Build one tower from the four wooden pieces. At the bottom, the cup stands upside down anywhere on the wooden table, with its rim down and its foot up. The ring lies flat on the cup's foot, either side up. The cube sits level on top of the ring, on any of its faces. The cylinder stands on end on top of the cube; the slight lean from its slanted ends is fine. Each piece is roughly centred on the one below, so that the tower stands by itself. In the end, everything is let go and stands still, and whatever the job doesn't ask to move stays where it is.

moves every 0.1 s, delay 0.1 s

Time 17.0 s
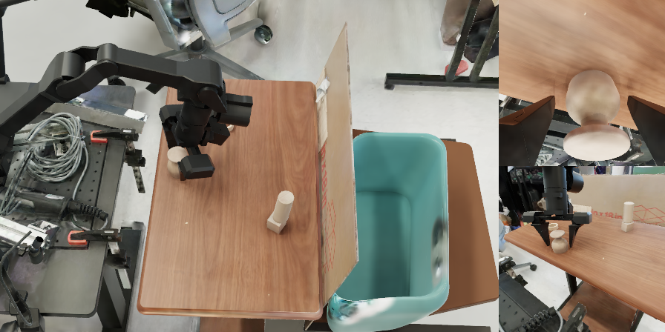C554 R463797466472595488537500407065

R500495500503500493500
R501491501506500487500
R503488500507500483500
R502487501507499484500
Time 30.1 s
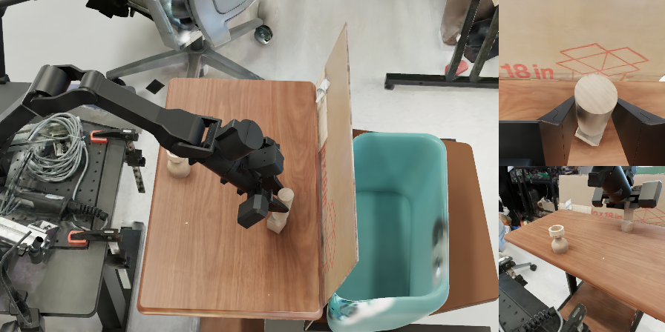C554 R520783433574565485491487401028

R500498499
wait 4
R502499505501499500500
R503500511500498500500
R504499513
R503502514500498501500
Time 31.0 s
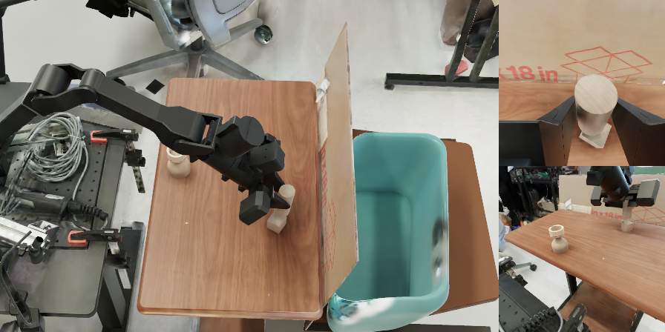C554 R521782437575565486493487401028

R504500513
R503499512500498500500
R504500513
R504502513500498500500
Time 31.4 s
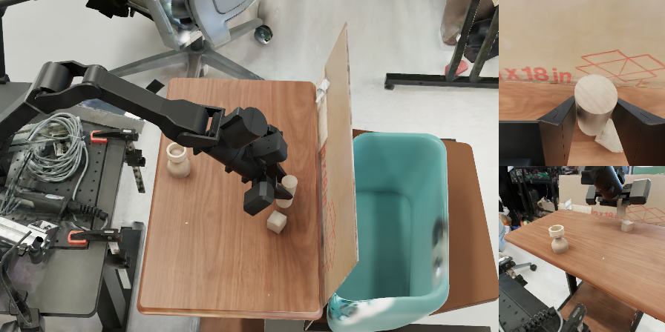C554 R522783443575565488496487401028

R504503513500498500500
R503504513500498500500
R503504512500498500500
R503506512500498500500
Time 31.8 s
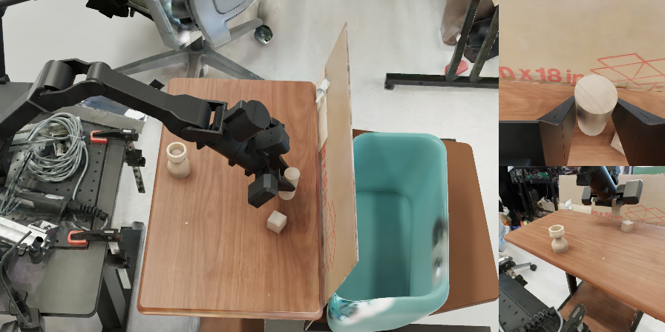C554 R524784448575565491499487401028

R503509510500498500500
R503511508500498500500
R502512508
R502513507500498500500
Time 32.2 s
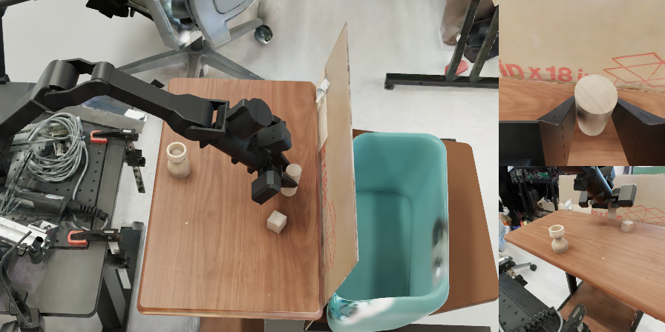C554 R525787451576565492501487401028

R502513505
R501512503
R500511501
R500509500
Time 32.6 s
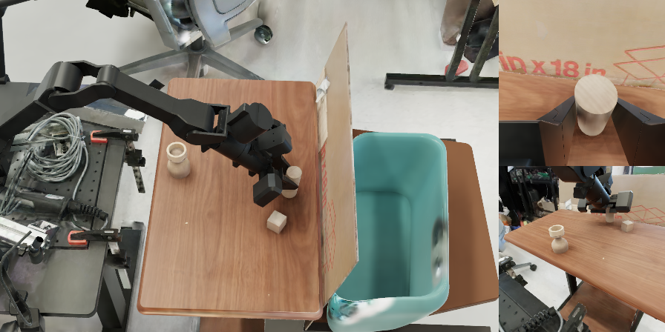C554 R525792452576565493502487401028

R500505499500500500524
R500501499500500500524
R500501500500500500515
hold
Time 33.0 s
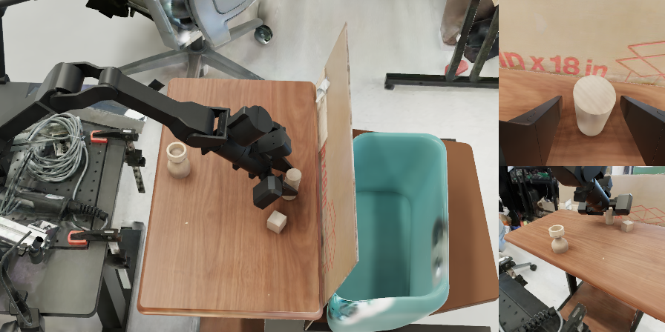C554 R525793452576565493502487401051

R496497501
R492494501
R492489500
R492488501
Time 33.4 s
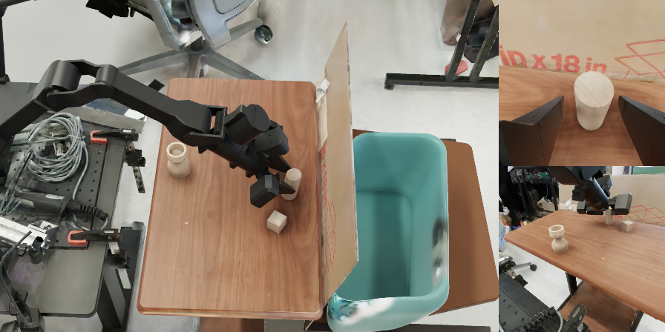C554 R522790453576565493502487401051

R491489501
R491490501
R492490501
R491489501
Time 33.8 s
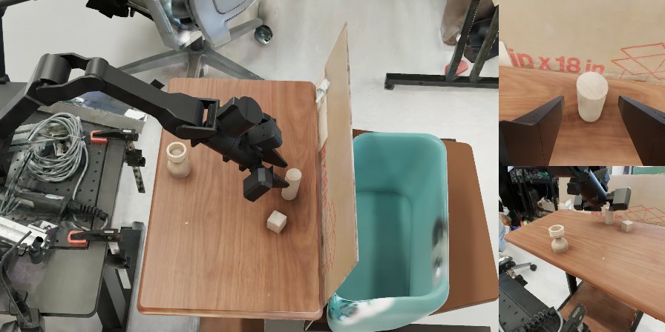C554 R519786453576564493503487401051

R491488501
R491489501
R492490501
R492490501
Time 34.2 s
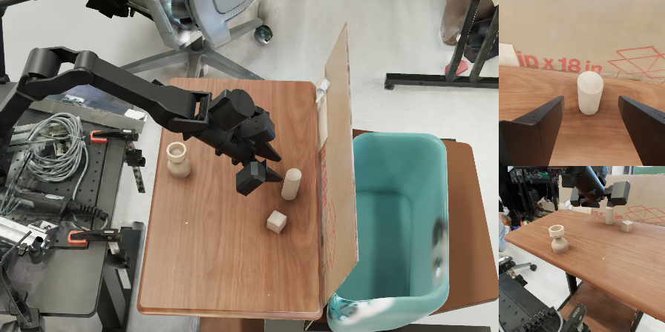C554 R516781454576564494503487401051

R495494500
R498497500
hold
hold
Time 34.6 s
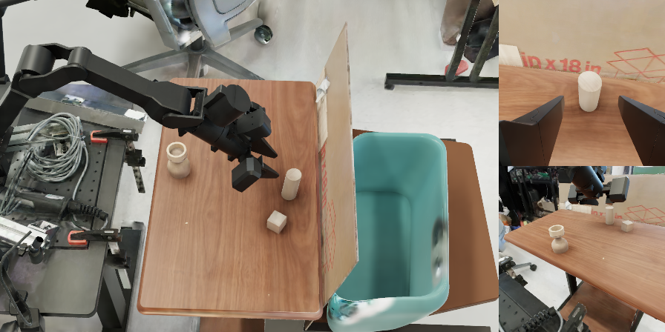C554 R515780454576565493502487401051

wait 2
R500500495501504501500
R499503484504513501500
R498505470507525500500
R495507461508534499500
R492506460508535497500
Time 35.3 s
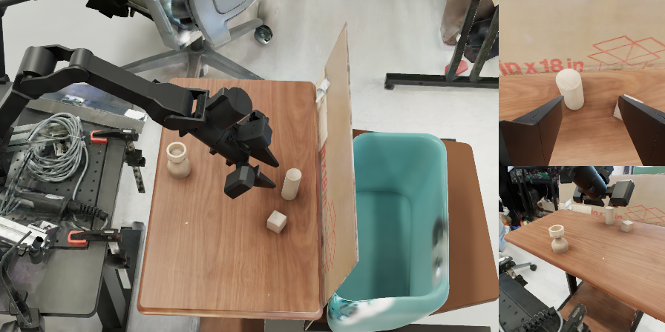C554 R514782444571566475473493404051

R491504466506530496500
R494502477504520497500
R498500490501509499500
hold
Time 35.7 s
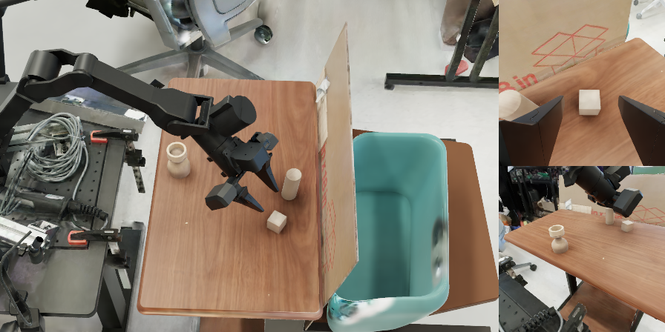C554 R511782434563565458445499417051

hold
hold
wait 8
R506516497
R517543491
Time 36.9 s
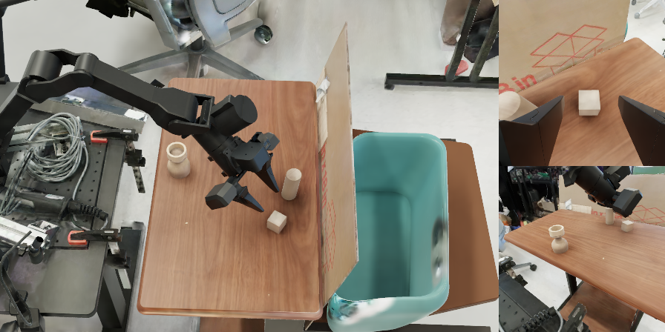C554 R513787433563565457445499417051

R519553488
R510531493
R503506498
R501497501
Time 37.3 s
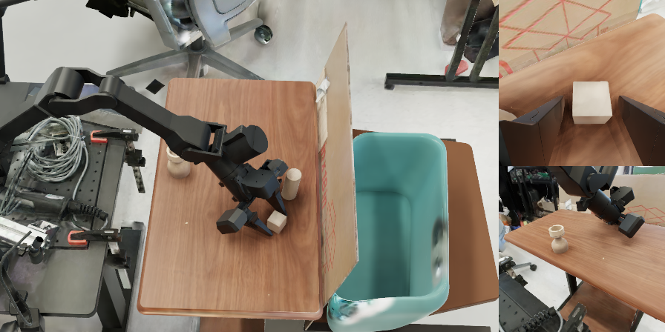C554 R516798431563565458445499417051

R500498500
hold
hold
hold
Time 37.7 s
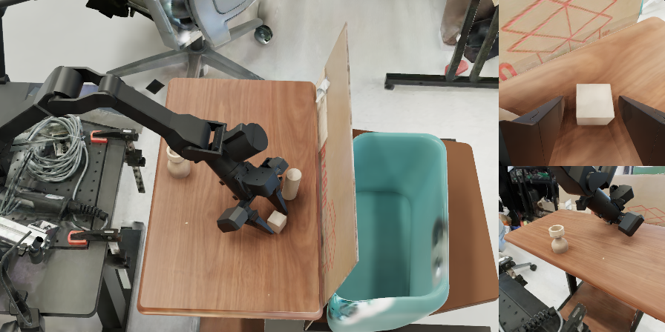C554 R516798431563565458445499417051

hold
R500499499500499500469
R500500500500499500469
R500500500500500500482
R501499500500500500495
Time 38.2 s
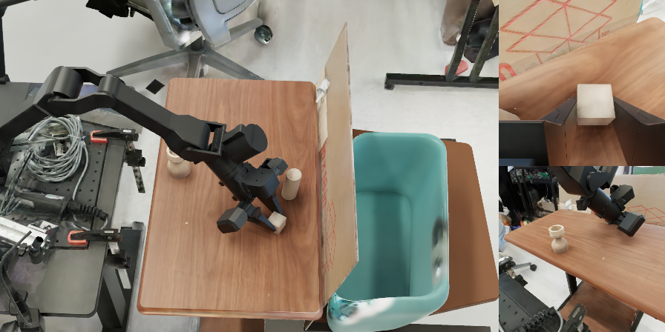C554 R516798431563565458445499416025

R500500500500500500495
R500499501500500499495
R500496500500500500505
R500490500
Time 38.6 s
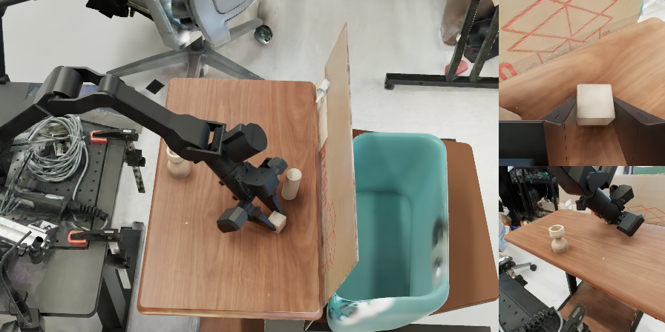C554 R516797431563565458445499416025

R500486500
R500487500
R500493500
R500497500
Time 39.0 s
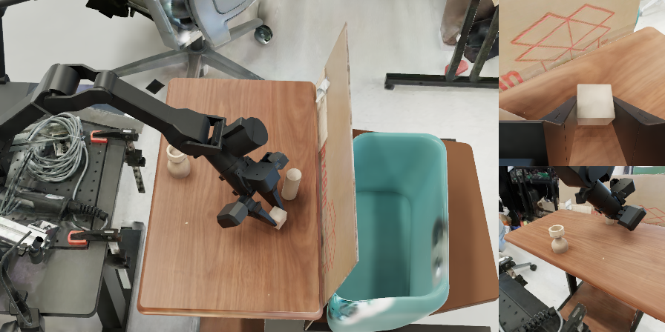C554 R516793431563565458445499416025

hold
hold
R498498502
R493492508500498500500
R486485518500495500500
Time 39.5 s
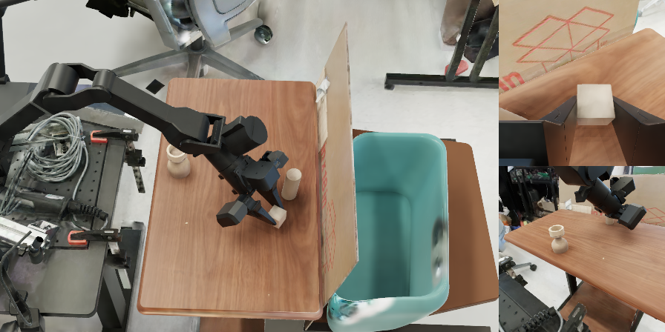C554 R515792432563565458446499416025

R478480527500492500500
R470477532500491500500
R462476535500490501500
R456478538500489501500
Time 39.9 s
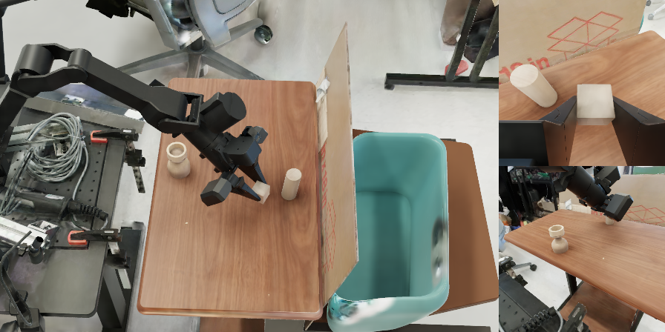C554 R502781446568565467458499409025

R450481537500488500500
R446486535500488500500
R446491532500488500500
R448496528499489500500
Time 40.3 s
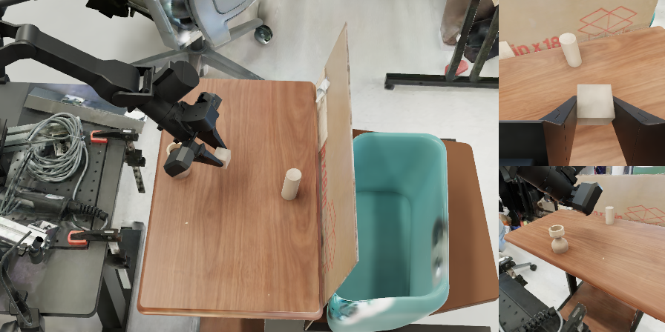C554 R483775458573565478472499404025

R452500523499490500500
R460502518500492500500
R470503513500494500500
R482503507500496500500
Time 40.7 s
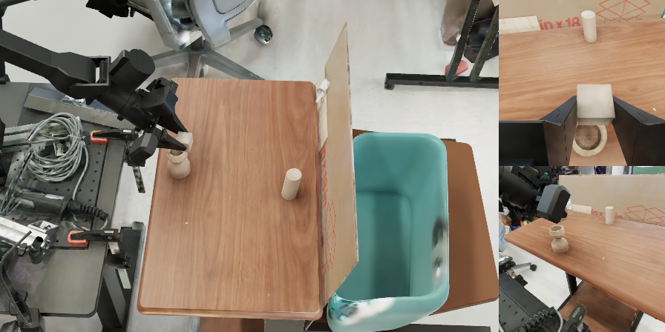C554 R466775466575565487483499401025

R493501503
hold
hold
hold
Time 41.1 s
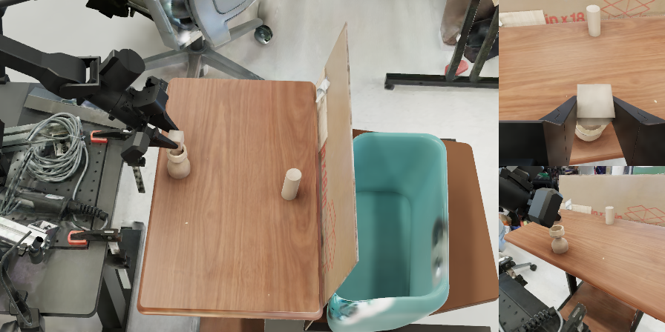C554 R465776466575565487484499401025

hold
R499505500
R499513499
R499516499
R500510500
R500502500
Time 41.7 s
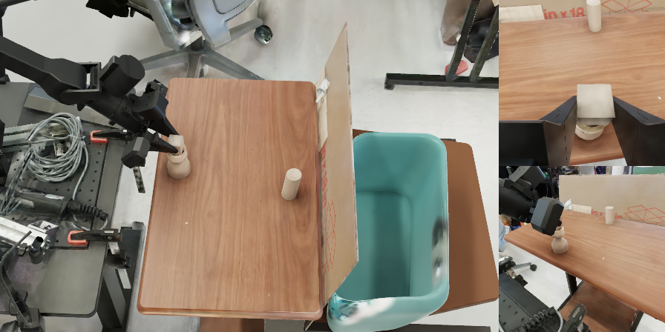C554 R465780466575565487484499401025

hold
hold
hold
R500501500500500500524
R500500500500500500524
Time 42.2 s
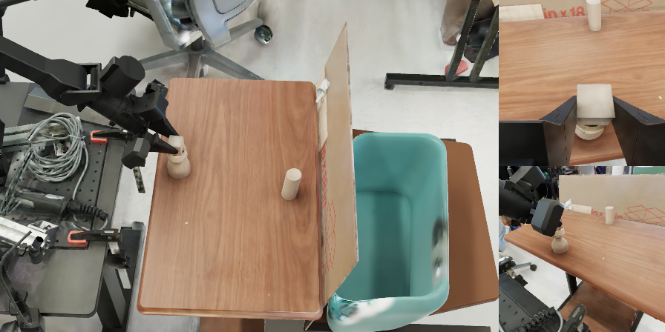C554 R465780466575565487484499401034

R500500500500500500515
hold
R497496500
R493491501
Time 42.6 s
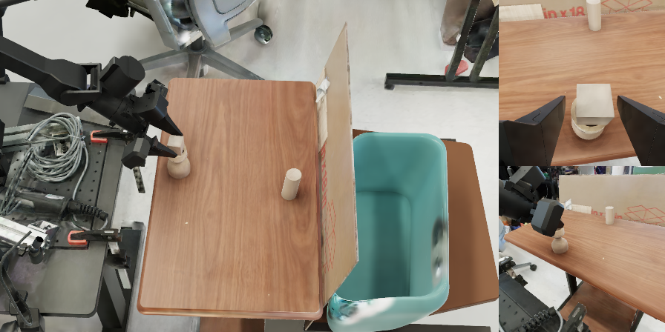C554 R465779466575565487484499401049

R491489501500500500506
R491489501500501500506
R491489501
R491488500
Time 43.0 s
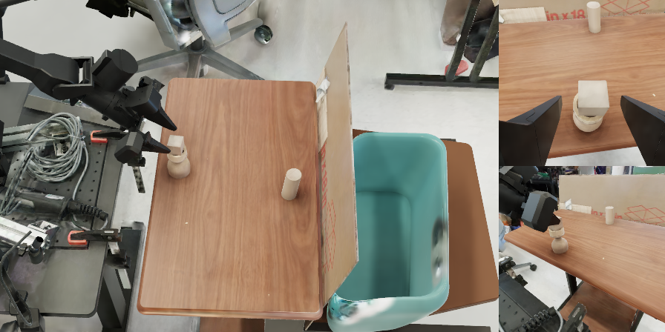C554 R461775467575565487484499401056

R491488501
R491489501
R495493501
R499497500
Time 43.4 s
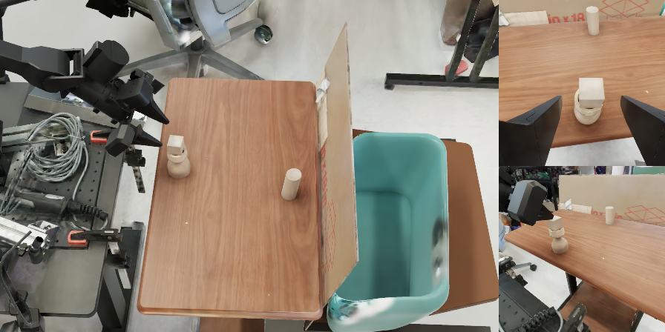C554 R458771468575565487484499401056

hold
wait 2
R503499499
R512497499499499500500
R524494499499497500500
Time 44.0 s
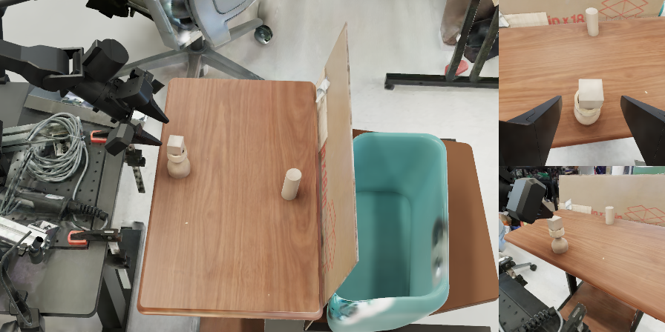C554 R460770467575565486484498401056

R536493499498496501500
R546494497497496501500
R554497494497496500500
R559502491497495500500
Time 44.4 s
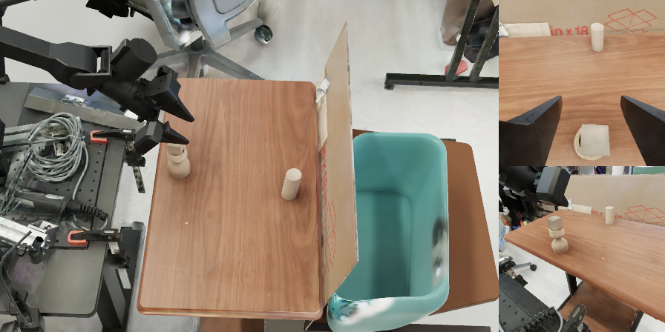C554 R477769466575565489489495401056

R561508488496494500500
R560512485496494500500
R557516484496495500500
R552520483497495500500
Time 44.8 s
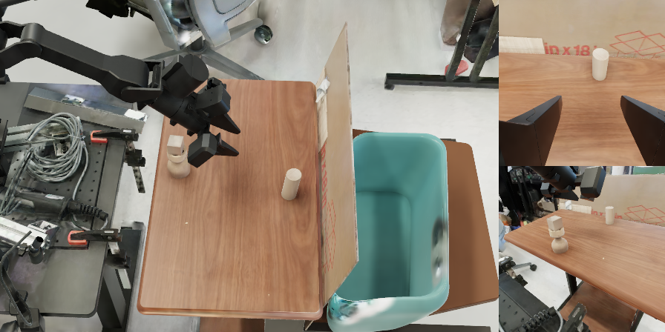C554 R504775459576565492498490401056

R544521483497495500500
R535520484497496500500
R526516487498498500500
R516510494
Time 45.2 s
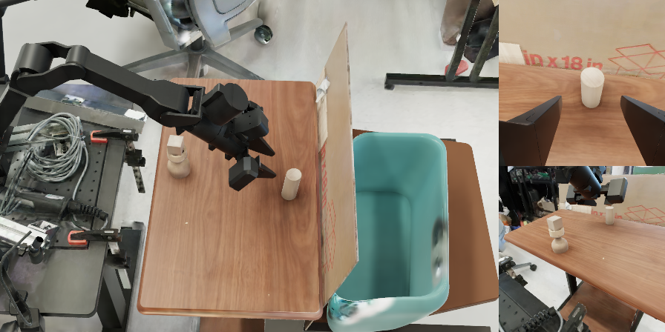C554 R517783453576565493502487401056

R506503498
R501501499
hold
hold
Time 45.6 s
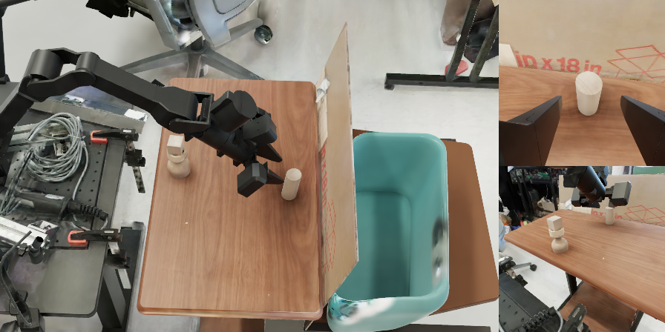C554 R517783453576565494502487401056

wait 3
R509510499499499500500
R524527497
R527533497
R514520499
R504504500
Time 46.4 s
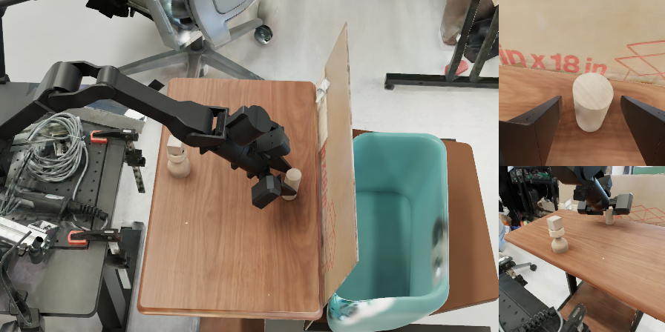C554 R525794452575566494503487401056

R501498500
hold
hold
hold
R500499500500500499466
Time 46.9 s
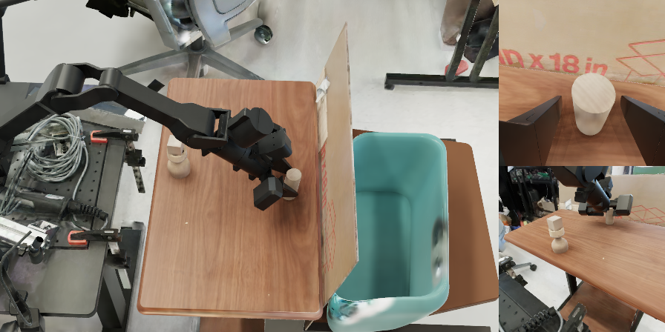C554 R525794452576565494503487401048

R500499501500500499466
R500501500500500500481
R501499500500500500495
R501499499500501500495
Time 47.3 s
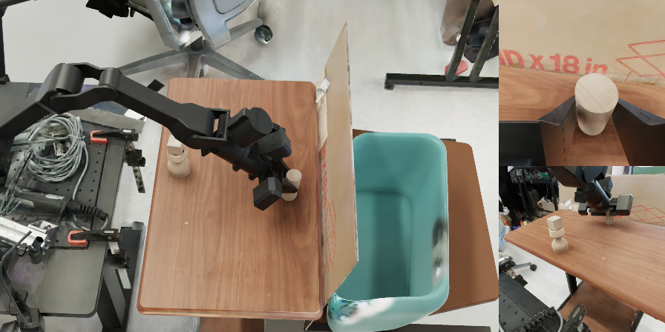C554 R525793452576565494503487401027

R500500501500500500495
R499496501500500500505
R499491500
R500487500
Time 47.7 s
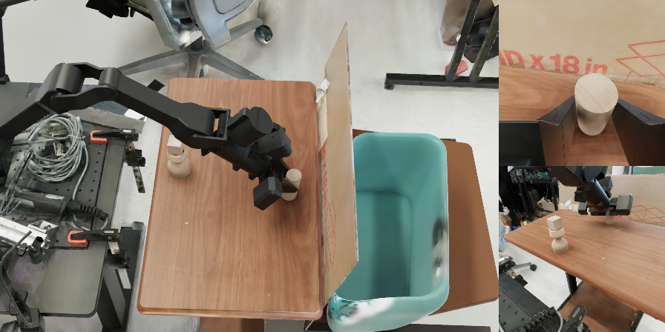C554 R525792452576565494503487401028

R500486500
R501491500
R501496500
hold
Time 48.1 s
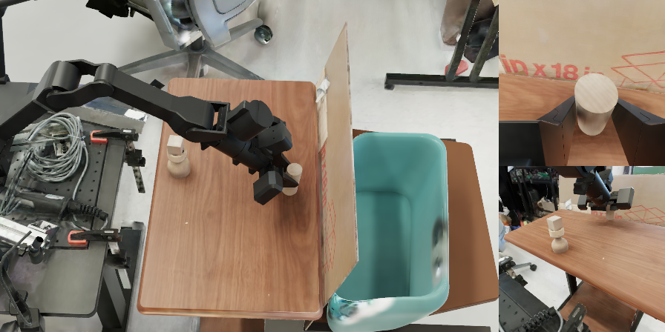C554 R525788452576565494503487401028

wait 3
R498497501
R491489505
R482481508
R472473513
